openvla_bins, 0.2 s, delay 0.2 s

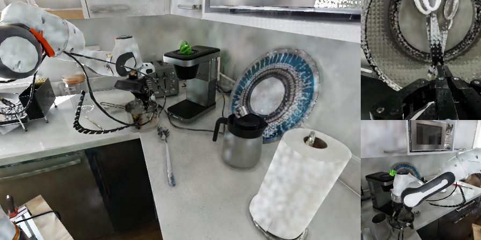R -182 -88 1007, 13 72 68, -90 -20 38, 4. Camera 548, -3 -85 -52

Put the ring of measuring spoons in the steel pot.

129 131 131 129 129 126 1
